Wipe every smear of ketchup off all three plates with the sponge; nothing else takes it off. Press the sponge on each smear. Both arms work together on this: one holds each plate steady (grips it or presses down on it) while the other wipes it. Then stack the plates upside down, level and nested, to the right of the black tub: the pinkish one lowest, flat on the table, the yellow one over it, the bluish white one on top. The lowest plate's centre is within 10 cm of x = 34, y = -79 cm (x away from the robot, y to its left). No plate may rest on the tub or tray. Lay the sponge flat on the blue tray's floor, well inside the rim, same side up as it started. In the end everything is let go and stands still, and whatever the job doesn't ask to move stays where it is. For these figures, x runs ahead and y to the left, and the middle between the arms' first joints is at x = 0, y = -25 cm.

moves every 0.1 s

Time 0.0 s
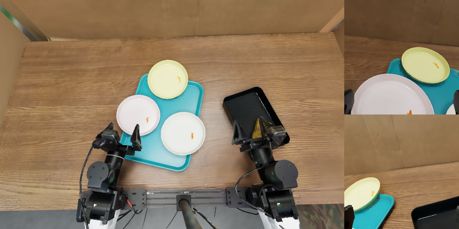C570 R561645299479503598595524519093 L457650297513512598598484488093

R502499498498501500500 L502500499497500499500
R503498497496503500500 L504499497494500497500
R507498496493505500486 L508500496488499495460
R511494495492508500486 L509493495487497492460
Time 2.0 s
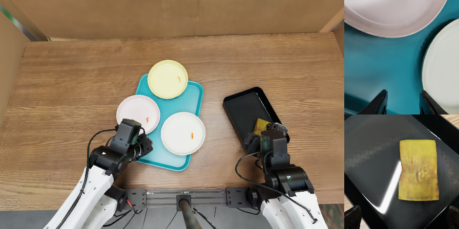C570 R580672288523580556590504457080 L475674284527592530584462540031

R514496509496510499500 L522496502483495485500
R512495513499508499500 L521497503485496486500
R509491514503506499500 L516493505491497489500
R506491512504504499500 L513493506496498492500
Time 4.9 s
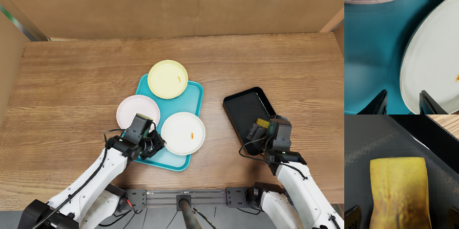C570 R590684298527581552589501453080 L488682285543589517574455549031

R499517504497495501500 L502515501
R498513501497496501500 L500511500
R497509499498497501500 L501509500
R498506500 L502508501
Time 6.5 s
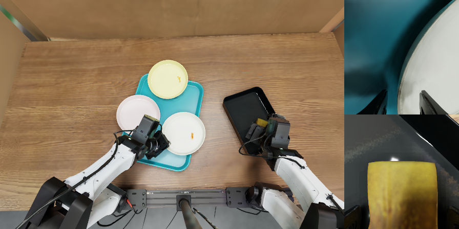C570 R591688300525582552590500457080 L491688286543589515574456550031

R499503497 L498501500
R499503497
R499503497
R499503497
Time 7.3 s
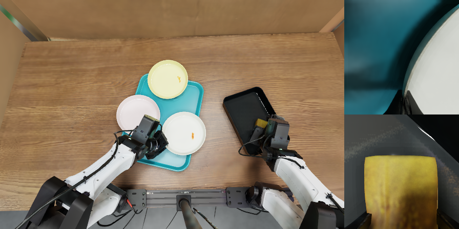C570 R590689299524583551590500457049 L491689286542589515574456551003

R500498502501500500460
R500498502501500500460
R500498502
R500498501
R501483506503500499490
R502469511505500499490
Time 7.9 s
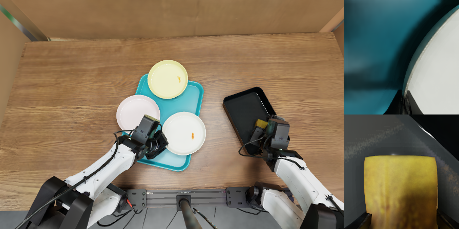C570 R590689297524584549590500457049 L491689286542589515574456551003

R503464516507500499490
R504453519509499498490
R504443519509499497490
R505438518509499497490
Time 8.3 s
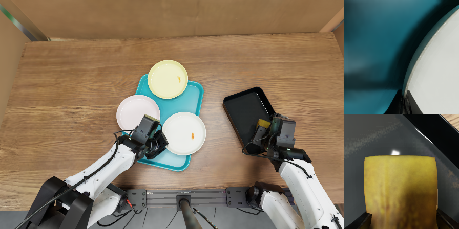C570 R589682296522585547590501457049 L491689286542589515575456550003

R496439518510496496490
R487442515509494496490
R485449513508493495490
R479456513509492495490
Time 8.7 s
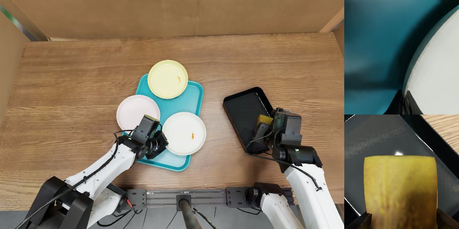C570 R584669297518585550593501464049 L491689286542589515575456550003

R474463511508491495490
R467468508506490495490
R465468509506490495490
R470469510507492495490
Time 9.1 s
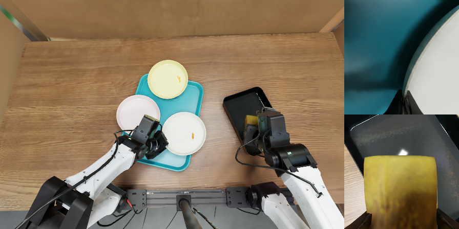C570 R573666296513586550598498478049 L491689286542589515575456550003

R470471510507492495490
R467474509506491495490
R467475509506492496490
R466475509506492497490
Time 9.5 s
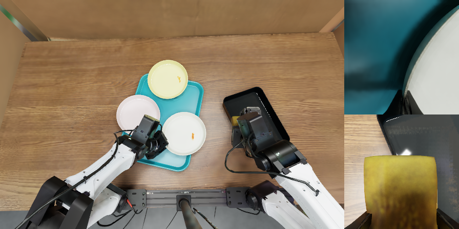C570 R561663294508586550600494493049 L491689286542589515575456550003

R463474509507492497490
R464475509507492498490
R462475509507492498490
R461477508507492498490
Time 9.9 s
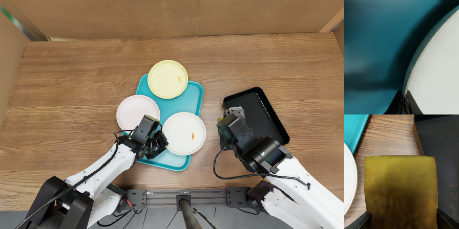C570 R547661293503587550599491509049 L491689286542589515575456550003

R460478508507492499490
R460479508507492499490
R458479508507492499490
R458479508507492500490
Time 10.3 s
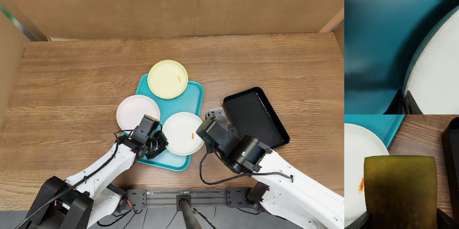C570 R534660292499587549597489521049 L491689286542589515575456550003

R458480508507492500490
R459480509507492501490
R462481509507492502490
R467481510507494502490
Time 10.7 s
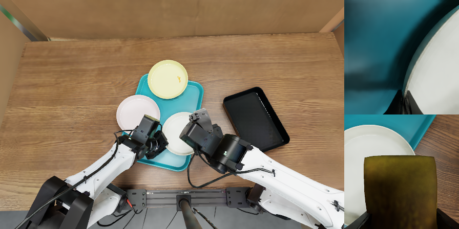C570 R523659291496587549595488530049 L491689286542589515575456550003

R476487509507495502490
R483492509506497501490
R489493508506498501490
R491496507505498500490
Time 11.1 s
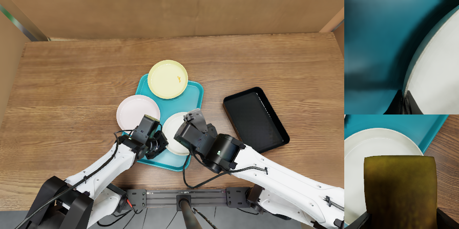C570 R520660292494587549594488532049 L491689286542589515575456550003

R493497506505497499490
R494500505504497498490
R495502504504497498490
R497503504504498498490
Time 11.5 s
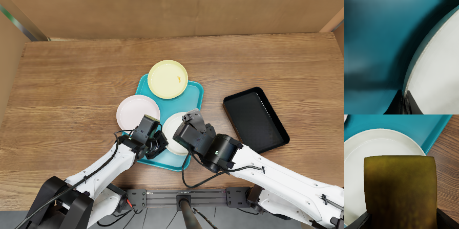C570 R519661292494587549594488533049 L491689286542589515575456550003

R498504504503499499490
R498501505504499499490
R497499505504499499490
R497497506504499499490
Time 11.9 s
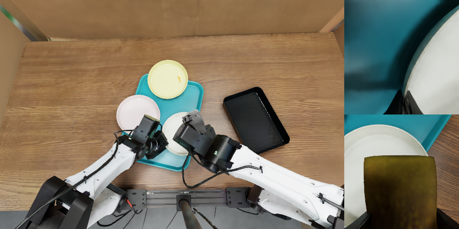C570 R519663291495587548594487533049 L491689286542590515575456550003

R496496506504499499490
R496495506504498500490
R496495506504499500490
R498495505504499499490
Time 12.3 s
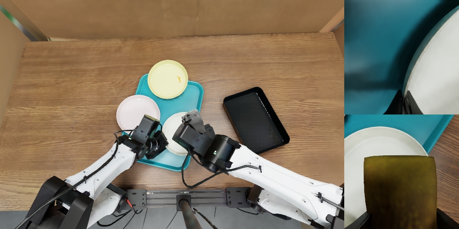C570 R519663292494587549593487533049 L491689286542590515575456550003

R499496504503499499490
R498496503
R498497502
R498498501
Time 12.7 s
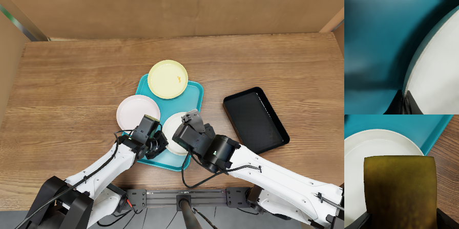C570 R519663293495586551593486534049 L491689286542590515575456550003

R498498501
R498498501
R498498501
R498498501
R498498501
R498497501
R498498501
R499497501
R499498500
hold
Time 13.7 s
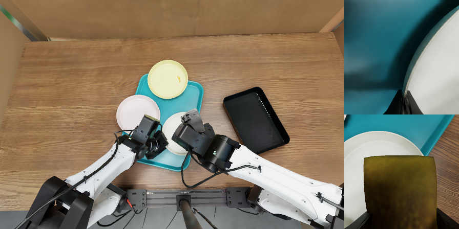C570 R518662293495586551593486534048 L491689286542590515575456550003

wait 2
R496511507500501501490
R493522514
R494537514498501500490
R500547510496501497490
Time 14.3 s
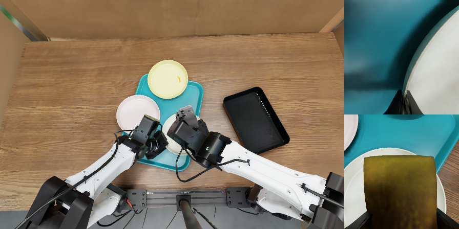C570 R512666299490583555594490533048 L491689286542590515575456550003

R505549503495500496490
R512552497495500495490
R516553494495500496490
R519548492495500496490
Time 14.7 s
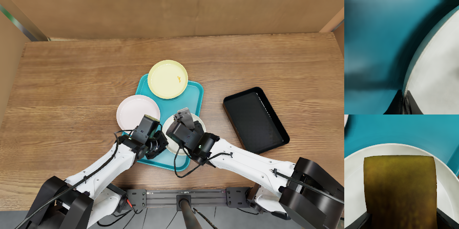C570 R511677301489583555594490533048 L491689286542590515575456550003

R520542490494500495490
R515528490496500495490
R511518490497499496490
R510513491497499496490
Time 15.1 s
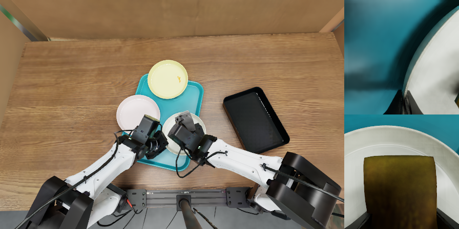C570 R512684300491584553594489533048 L491689286542590515575456550003

R512513492497500496490
R512513494497500496490
R512512496497500496490
R513512498497500497490
R512512499497500497490
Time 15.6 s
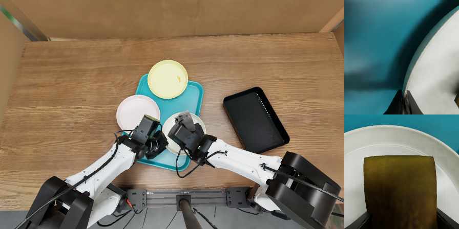C570 R512685300491584554593489534048 L491689286542589515575456550003

R510512493497500497490
R509512486497500497490
R508509483497500497490
R508507481497501497490
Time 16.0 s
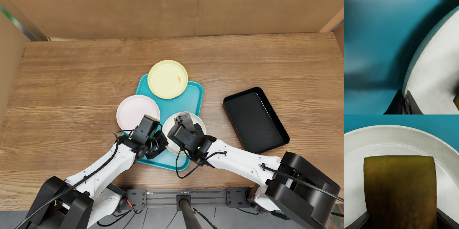C570 R512685300490584554593488535048 L491689286542589515575456550003

R507493490498502499490
R505478499499503501490
R500466508501504504490
R492455512502503507490
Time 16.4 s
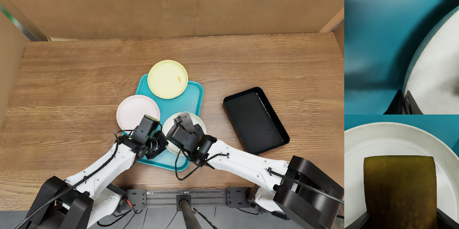C570 R512679298493585552592486535048 L491689286542590515575456550003

R491451511502502506490
R493458508501501505490
R495464516501498504490
R498468524500495503490
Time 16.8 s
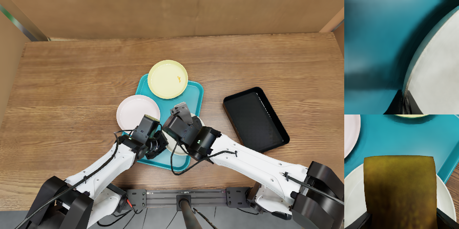C570 R509668302490584554593488535048 L491689286542590515575456550003

R500475523500494501490
R499482526501491501490 L503489504502500499529
R498489529501489500490 L505478509504499498529
R500496523500491500490 L505478510505499497517
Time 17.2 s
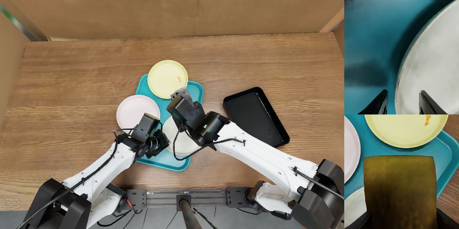C570 R508659313485581556591490540048 L492685287543589516575455549030

R498497525500490500490 L498473506504499497500
R498495528500488500490 L490471499
R497493536501488500490 L485464506503500499500
R496494537502487500490 L483460515505501498500
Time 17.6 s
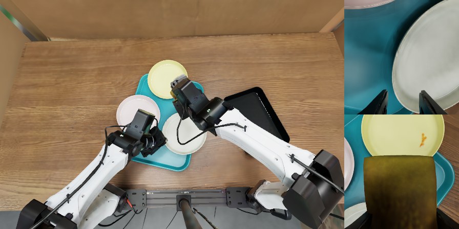C570 R508656324480580557588489547048 L488676288542589517574456551030

R495498523500488500490 L488472513505503498500
R495501520500489500490 L490483521505504499500
R493502522500489501490 L489491528503505501500
R494502525500490501490 L488495533502505502500
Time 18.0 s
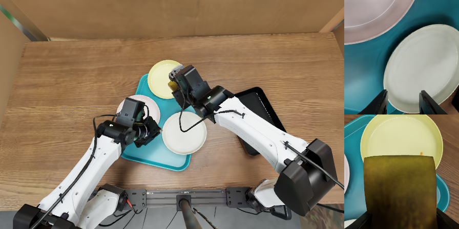C570 R507655333475578557583487554048 L484669296541589521575454548030

R495503525500490501490 L488497534502506502500
R494501525500489501490 L488495535503506502500
R492501526500489502490 L488493538504506502500
R494502517500492502490 L492496524503505501500
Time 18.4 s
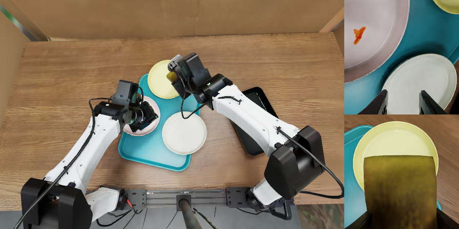C570 R506655341471577556579486559048 L480667308539589522577455545030

R495504516499492501490 L491499524502505501500
R495504518499491501490 L489500528502504502500
R495503524499490501490 L487500538503504502500
R498507522498491500490 L486503539504504503500
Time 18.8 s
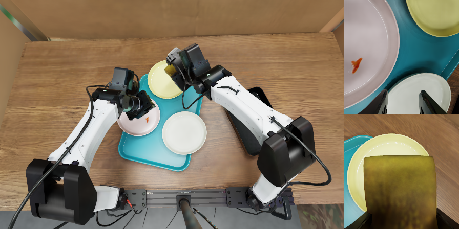C570 R504654350467576556575485565048 L476666320538589525580455540030

R497508519498491500490 L484505539504504503500
R496508515498491501490 L485507534503504503500
R496507515498491501490 L484508535503504503500
R497507515498492501490 L484509537503504504500
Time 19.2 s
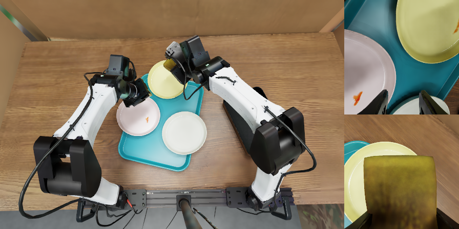C570 R503655356464576554571485569048 L473666331537589527582455536030

R497508516498492502490 L482510538503504504500
R497509514499493502490 L483512536503504504500
R497510511499494502490 L484513532502503504500
R497509508499495502490 L486514527502503504500
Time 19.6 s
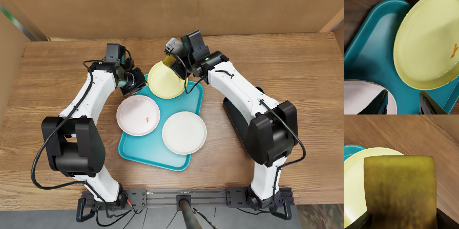C570 R502656361460575553567484573048 L469668345535589530584456531030

R497506507499496503490 L488512520501502503500
R498509503499496502490 L493515512
R498512500498497502490 L498516508
R499515498497497501490 L501518506
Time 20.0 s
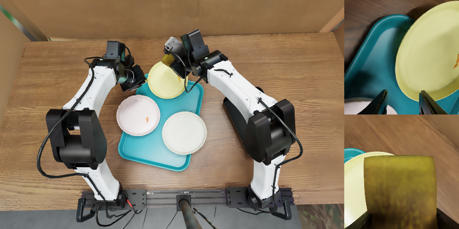C570 R501656363459574553565483574048 L468671349535589531585456529030

R500517496496498501490 L501516504
R500520495495498500490 L501515501
R500522493494498500490 L501514499498500501500
R500524491494498499490 L502517496497500501500
